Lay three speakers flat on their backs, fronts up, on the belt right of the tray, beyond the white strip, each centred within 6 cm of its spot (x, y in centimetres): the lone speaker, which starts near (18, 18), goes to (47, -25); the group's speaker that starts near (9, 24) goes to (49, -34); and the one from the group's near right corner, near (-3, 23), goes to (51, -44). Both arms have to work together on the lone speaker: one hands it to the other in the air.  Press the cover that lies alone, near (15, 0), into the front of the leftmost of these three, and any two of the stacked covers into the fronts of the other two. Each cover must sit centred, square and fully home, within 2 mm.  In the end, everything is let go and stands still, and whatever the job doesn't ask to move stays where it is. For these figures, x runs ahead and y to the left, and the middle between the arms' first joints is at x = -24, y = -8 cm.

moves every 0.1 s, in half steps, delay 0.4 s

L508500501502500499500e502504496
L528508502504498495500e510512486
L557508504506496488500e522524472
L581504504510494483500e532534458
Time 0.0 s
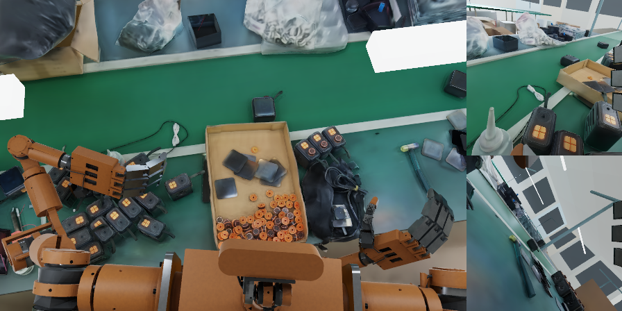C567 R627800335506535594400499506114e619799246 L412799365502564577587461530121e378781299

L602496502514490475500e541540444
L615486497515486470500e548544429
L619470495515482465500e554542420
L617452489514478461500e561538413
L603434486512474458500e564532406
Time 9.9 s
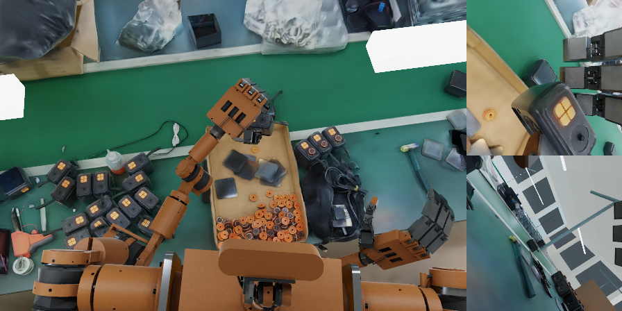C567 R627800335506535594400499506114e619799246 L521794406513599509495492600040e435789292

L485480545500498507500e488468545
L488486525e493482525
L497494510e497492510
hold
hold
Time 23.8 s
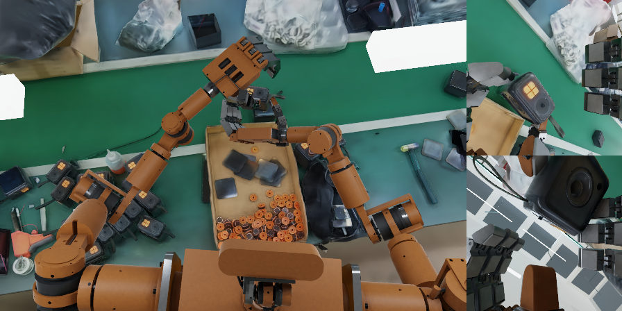C567 R524790422521476595593534489067e603776311 L519767417516599504508494600078e418775320

L415478452518502477500e522544426
L398490449522498479500e521540422
L383504445523494484500e520538417
L376518435523490491500e520532413
L374532425526486499500e517528410
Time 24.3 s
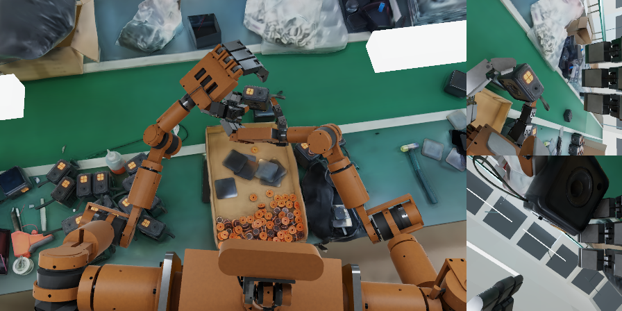C567 R524790422521476595593534489067e603776311 L507757405539591513514481597078e423786304

L377546413526486506500e516524408
L386554404524486513500e513516410
L394562394521484519500e513512408
L409566388517486525500e511506412
L420568383513490530500e508502414
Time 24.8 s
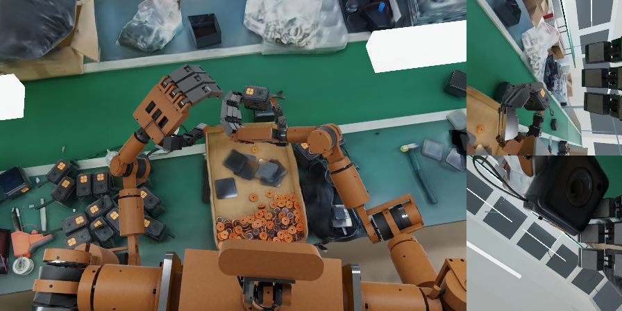C567 R524790422521476595593534489067e603776311 L475760388544582537504458590078e428795283

L434566385509492533500e506498422
L444562385507494534500e506494425
L456558389504498534500e504492433
L464550400502500530500e503490442
L472542415500502527500e501490453
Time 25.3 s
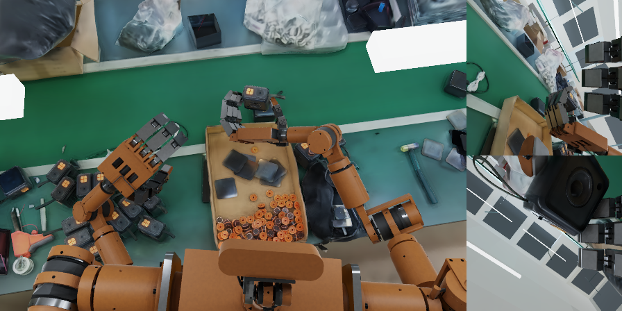C567 R524790422521476595593534489067e603776311 L450776360520581555505443582078e431797260

L481534431498502521500e501492460
L489524449499502516500e500494473
L494512470499502508500e500496486
L496504488e499500496
hold
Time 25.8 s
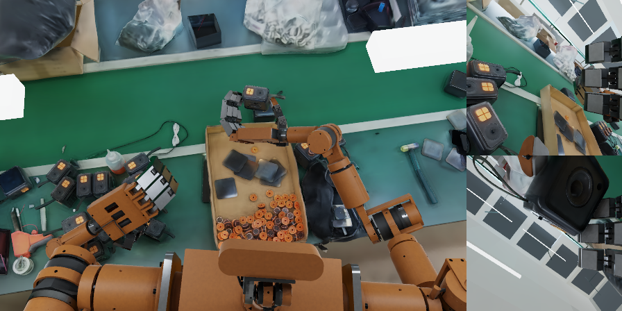C567 R524790422521476595593534489067e603776311 L440790334497582558520444580078e432795245

hold
hold
hold
L499532481487492495500e519488475
L497590441458476485500e553460429
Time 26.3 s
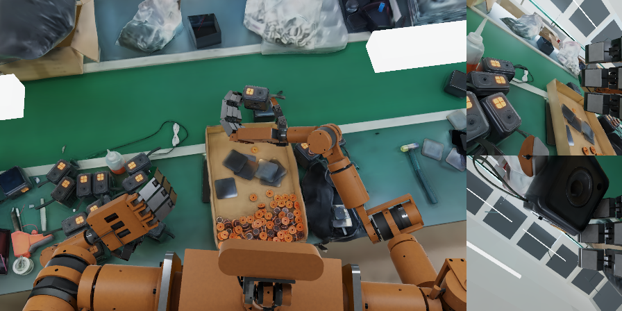C567 R524790422521476595593534489067e603776311 L438792329493582557523446581078e433794240

L498602423451472486500e559452420
L498554455474486494500e530472459
L500512490494498499500
hold
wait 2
R504502502496504505500e500502497
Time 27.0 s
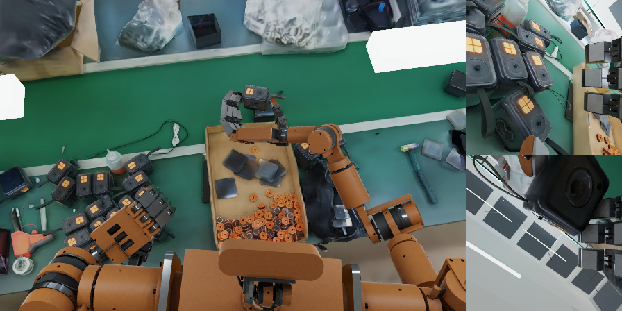C567 R524790422521476595593534489067e603776311 L438807317493594534507467594078e441787229

R516506513488516518500e502504496
R534512527477530533500e507506493
R551522538466540549500e510508493
R565534540456548560500e513510491
R576544539451556569500e516512489
R582550537447558574500e518512487
R582554530448556576500e515512487
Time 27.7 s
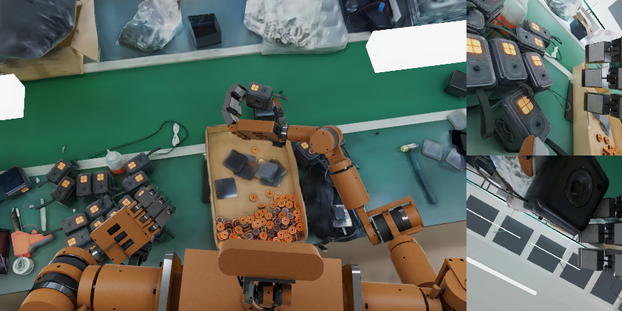C567 R529792426538494592582548469067e604777310 L438807318493594534508467594078e441787230

R579554523452554575500e515512487
R575552516456552570500e515512487
R561544511464544560500e512510489
R549534507473532546500e509506491
R529520504485518528500e507504495
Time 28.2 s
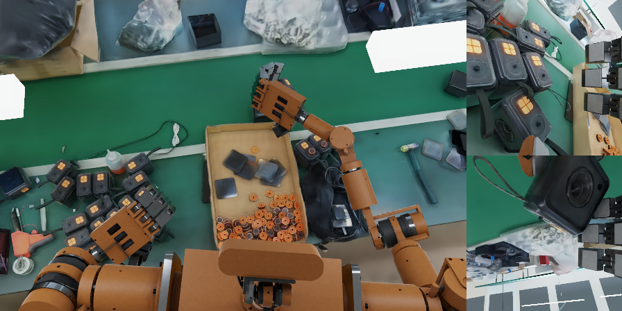C567 R549805435557565551515553417067e608780307 L438807318493594534508467594078e441787230

R511508502495508511500e503502498
hold
hold
hold
hold
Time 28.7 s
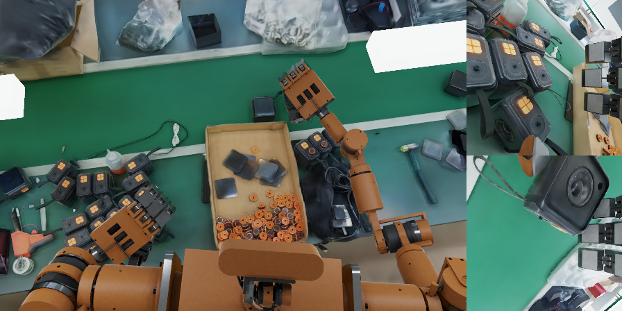C567 R563815437534593516469527409067e611782304 L438807318493594534508467594078e441787230

R510526500489512512500e496500501
R532576500471534535500e486500498
R537588496469538536500e483500497
R519546496484520516500e493500497
R507508500497504502500
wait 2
